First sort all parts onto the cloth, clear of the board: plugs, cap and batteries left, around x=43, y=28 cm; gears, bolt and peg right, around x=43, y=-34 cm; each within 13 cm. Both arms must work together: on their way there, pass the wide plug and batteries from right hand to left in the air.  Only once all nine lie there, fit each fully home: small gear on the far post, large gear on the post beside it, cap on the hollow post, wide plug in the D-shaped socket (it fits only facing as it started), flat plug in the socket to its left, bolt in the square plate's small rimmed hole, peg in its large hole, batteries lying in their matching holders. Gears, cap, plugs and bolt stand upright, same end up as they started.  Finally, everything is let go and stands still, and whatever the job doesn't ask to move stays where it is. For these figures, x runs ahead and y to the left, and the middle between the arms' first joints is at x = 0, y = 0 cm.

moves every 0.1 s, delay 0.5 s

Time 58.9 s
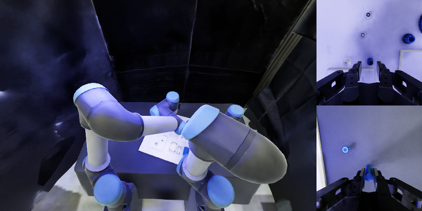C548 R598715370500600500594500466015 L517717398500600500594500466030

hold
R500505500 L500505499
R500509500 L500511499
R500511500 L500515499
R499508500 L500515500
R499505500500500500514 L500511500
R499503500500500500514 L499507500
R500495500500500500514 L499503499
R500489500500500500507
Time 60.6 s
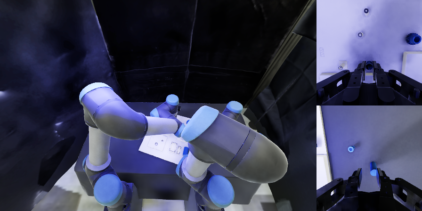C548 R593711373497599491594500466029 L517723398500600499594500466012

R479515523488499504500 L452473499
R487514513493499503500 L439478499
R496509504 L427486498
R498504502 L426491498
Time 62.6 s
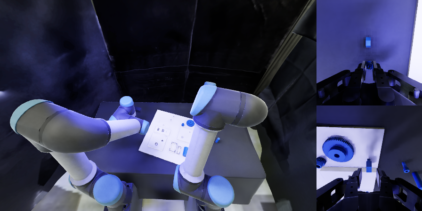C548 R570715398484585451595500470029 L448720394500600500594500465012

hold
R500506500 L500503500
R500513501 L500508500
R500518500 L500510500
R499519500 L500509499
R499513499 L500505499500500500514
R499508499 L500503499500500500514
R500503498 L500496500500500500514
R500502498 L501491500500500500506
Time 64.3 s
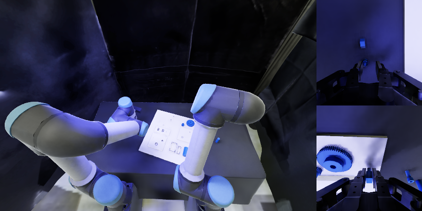C548 R570722398484585450595500470011 L453716393508599506586496450026

R451472496500524500490 L543482493511533486500
R438475494500528500490 L536486494510529487500
R427481493500531500490 L524493496507520491500
R425485493501531500490 L516498497504513495500
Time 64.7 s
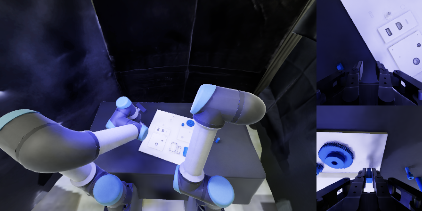C548 R568719397483585450594500467011 L471705391531594512554493416026

R423489493500530500490 L507500499502506498500
R422491492500530500490 L503500500
R423494492500530500490
R425496492500530500490
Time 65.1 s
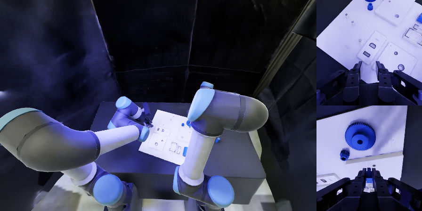C548 R547710396467585459578500437011 L484699389550586509519499402026

R437497494500527500490
R448498495500525500490
R467498497501518500490
R478499497501512500490
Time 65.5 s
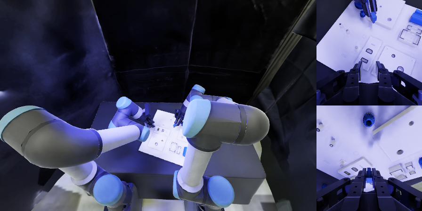C548 R519707393454585475548500412011 L486699388552585508513501401026

R491499499501505500490
R496499499
hold
hold
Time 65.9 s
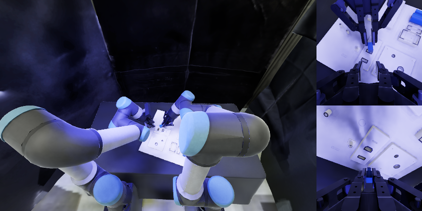C548 R499706391449585490518500402011 L486699389552585508513501401026

hold
hold
hold
hold
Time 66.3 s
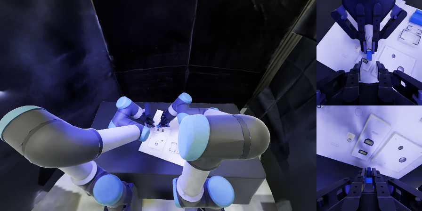C548 R497706390448585493514500401011 L486699389552585508513501401026

hold
L504507500
L507513501
L510517501
L509517501
L506512500
L502508499
L500503499
L499503499
L499501499500500500474
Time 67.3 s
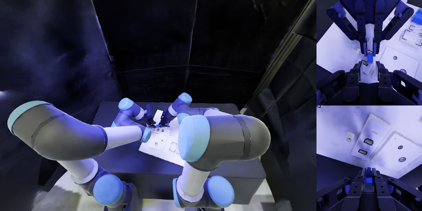C548 R497706390448585493514500401011 L489704389552585508513501401026

L498500499500500500474
L498500499500500500475
L498500500500499501489
L498500500500499501489
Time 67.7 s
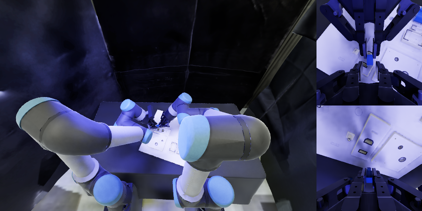C548 R497706390448585493514500401011 L490706389552585507513501401026

L498500500500499500489
hold
hold
hold
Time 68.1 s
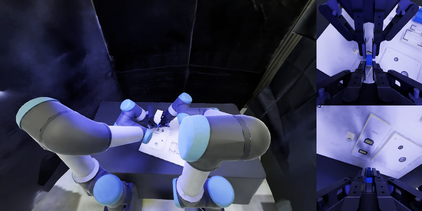C548 R497706391448585493514501401011 L490706389552585507513500401011

hold
R501500500499500500514
R501500500499500500514
R504496499500499500514
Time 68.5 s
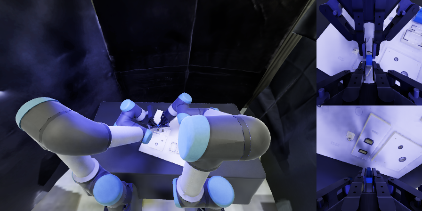C548 R497706391448585493514501401011 L490706389552585507514500401011

R508493499500498500507
R520489491500491499500 L496501499500497500490
R529489484500485499500 L492501499500494500490
R543492472502477499500 L482501497500486500490
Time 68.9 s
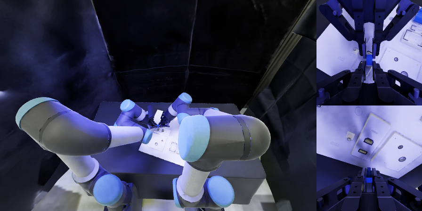C548 R497706390448585493514500401019 L490706389552585507514500401011

R551496465502474499500 L473501496500479500490
R557502458502471499500 L458503492500471500490
R558505455501471499500 L449504491500467500490
R557511453501470499500 L439507489500463500490
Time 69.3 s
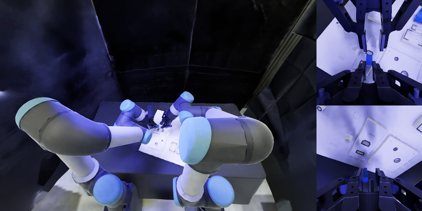C548 R503703387450586487523499403026 L489706389552585509517500401011

R557513452501470499500 L435509488500461499490
R554518454501471499500 L436513488500462499490
R552521456500471499500 L441515489500463499490
R541523464500475499500 L456518492500469500490
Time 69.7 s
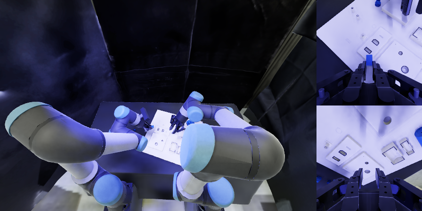C548 R522703373458587473555501417026 L475707386546585525547500412011

R532523472501477499500 L466520493500474500490
R518519485501487500500 L482518496500485500490
R510516492500492500500 L491515498500493500490
R503509498 L499508500
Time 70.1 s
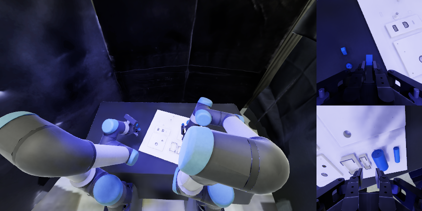C548 R545710354474587459585500447026 L450713381527585545586500449011

R501504499 L500504499
hold
hold
hold
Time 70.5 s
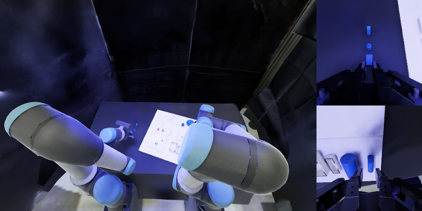C548 R551717348481588456592500461026 L443718380518585550594500466011

hold
R500506500 L501505500
R500511500 L501509500
R500515500 L501511500
R500515500 L501508500
R500511500 L501505499500500500514
R500507500 L501502499500500500514
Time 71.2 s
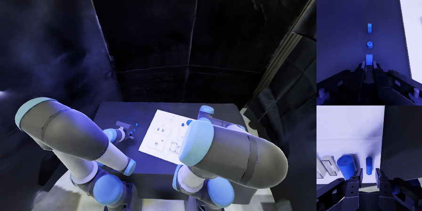C548 R551718348482588455593500462026 L443719380518585550594500466011

R500502500 L500495499500500500514
L500489500500500500506
R500500499501501500475 L508481501500507500500
R500499499501501500475 L516477502500514500500
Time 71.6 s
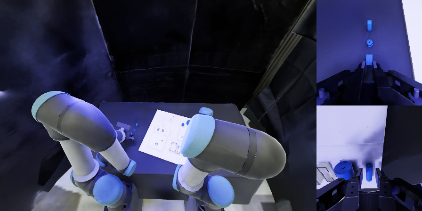C548 R551723348482588455593500462026 L443723380518585550594500466011

R500498500500500500475 L532473502500525500500
R500497500500500500487 L543471502499530501500
R499493501500500500487 L556470502499537501500
R499488501501501500487 L562470502499540501500
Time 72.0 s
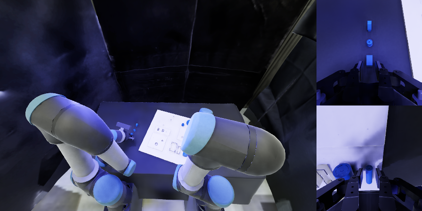C548 R551724348482588455593500462025 L443720380518585549593500464025

R491478507500506500490 L563474502500541501500
R484471512500512500490 L560477502500539501500
R467466523500521500490 L550483502500534501500
R456468529501526500490 L541487501499529501500
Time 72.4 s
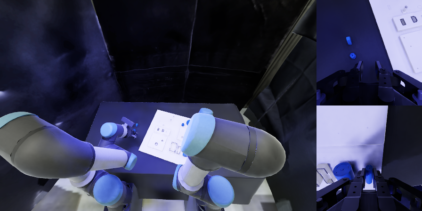C548 R551723348482588456592500462013 L457710380533586538575501434025

R445473537501529500490 L526494501499520501500
R442478539501530500490 L517498500500514500500
R439484541500530500490 L507500500500507500500
R438488541500530500490 L504499500
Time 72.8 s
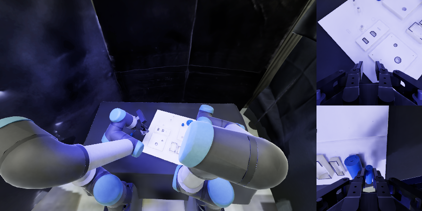C548 R546713351476587458587500450013 L479702381546587517534501406025

R439494541500530500490 L502499501
R441498540500530500490 L502499501
R452503533500527500490 L501499501
R461506526500524500490
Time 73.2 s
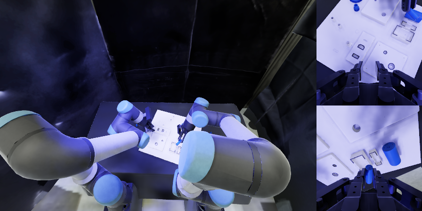C548 R525705365462588471562500421013 L486701381548588507514500401025

R477508516500516500490
R486509509500510500490
R496506503
R497503500
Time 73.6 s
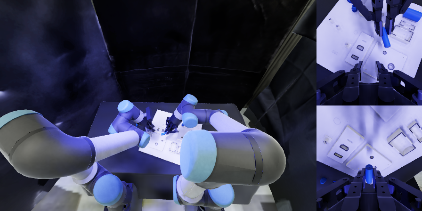C548 R503704379454588486529500404013 L486701381547588507513500401025

hold
hold
hold
hold
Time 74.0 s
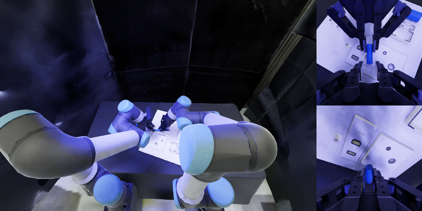C548 R497707383453588494513500401013 L486701381547588507513500401025

L504505501
L507511501
L510516501
L509517500
L506513500
L503509499
L500504499
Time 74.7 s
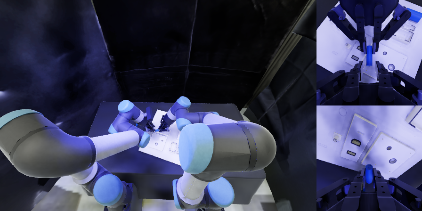C548 R497707383453588494513500401013 L487702381548588507513500401025

L500503498
L499502498500500500475
L499501499500500500475
L499501499500500500476
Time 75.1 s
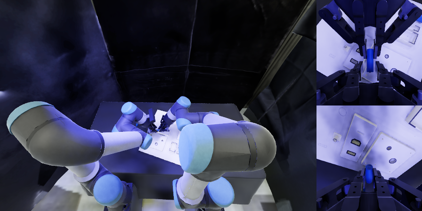C548 R497707383453588494513500401013 L490706382548588507513500401025

L499501500499500500487
L499501500500500500487
L499501500500500500487
hold
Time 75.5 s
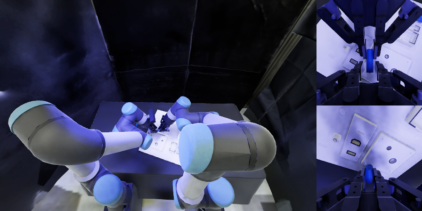C548 R497707383453588494513500401013 L490706382548587507513500401013

hold
hold
R500499500500500500514
R501499500500500500514
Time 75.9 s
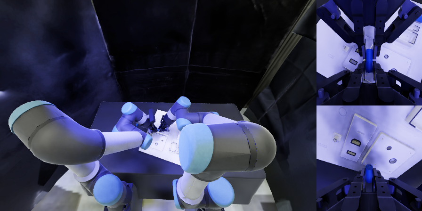C548 R497707383453588494513500401013 L490707382548587506513500401013

R504495500500499500514
R507491499500498500507
R518487493500489500500 L495501501500496500490
R527486488501481500500 L490501503500493500490
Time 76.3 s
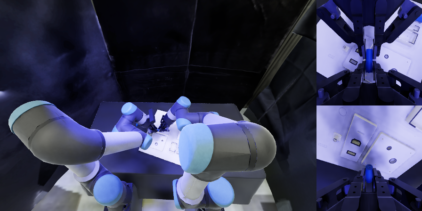C548 R497707383453588494513500401013 L490707382548587506513500401013

R542489477501470500518 L477501510500485500490
R550493469501466500518 L467501515500479500490
R558501461501461500517 L450502522500471500490
R560505459501460500505 L440504525500467500490
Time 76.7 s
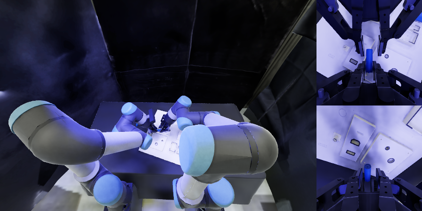C548 R499705381453588491517499402027 L490707382548587507514500401013

R558513459501460500500 L431506529500464500490
R554516460500461499500 L430509530500464499490
R541520468500466499500 L431512529500464499490
R532520475500471500500 L433515528500465500490
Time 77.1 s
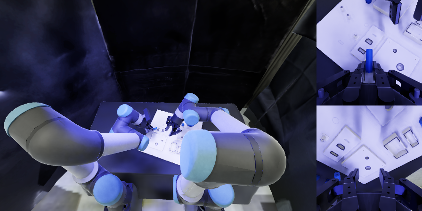C548 R516703370460587473556500417045 L478708386544588518538500407013

R519518487500482500500 L446518522500469500490
R511515493500490500500 L457520518500473500490
R504509499 L476518511500483500490
R502504499 L486516506500491500490
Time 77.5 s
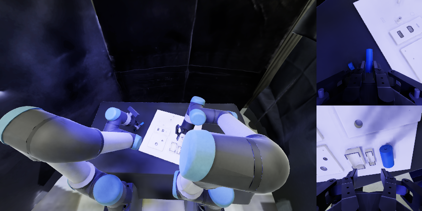C548 R536709355480588456591500458045 L450712398530588538578500438013

L497508503
L499503502
hold
hold
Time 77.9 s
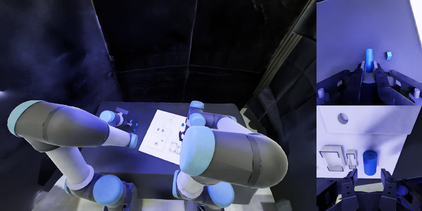C548 R540714352485588454595500470045 L435718404517588544593500464013

hold
hold
hold
R500508500 L501504500
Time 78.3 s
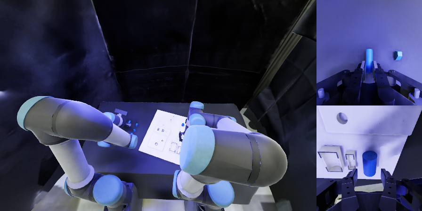C548 R540714352486588454595500470045 L435720404517588545594500465013

R500516500 L501508500
R500521500 L500510500
R500521500 L500508500
R500514500 L500505499500500500514
R500508500 L501503499500500500514
L502496498500500500514
L503490498500501500506
R500499500500500500460 L513479493500510500500
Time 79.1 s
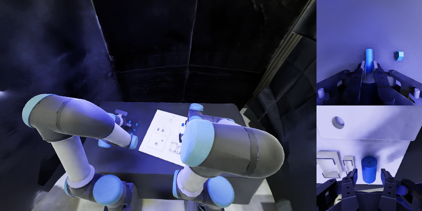C548 R540720352486588454595500470045 L435723405517588545594500466013

R500499500500500500460 L523473488500518500500
R500498500500500500460 L543468480500528500520
R500497500501500500470 L555467476500532500520
R499492501501501500469 L566469471500536500519
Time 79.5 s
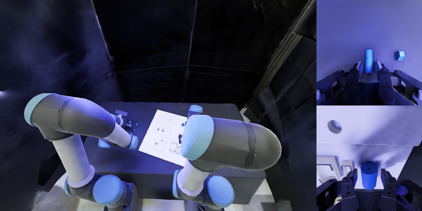C548 R540722352486588454595500470045 L435722404517587546594500466027

R498488502500502500469 L567471469500537500506
R489480508500510500490 L568476468501537500500
R481475514500518500490 L567478469501537500500
R464473526501528500490 L557485473501533500500
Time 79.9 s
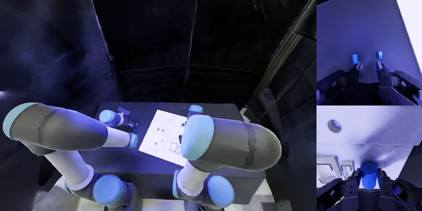C548 R540722352486588454595500470031 L448712398529588538580500440040

R454475533500533500490 L547488478500530500500
R443479541500538500490 L530495485500521500500
R441483543500539500490 L521498490500515500500
R441488543501539500490 L509500496500506500500
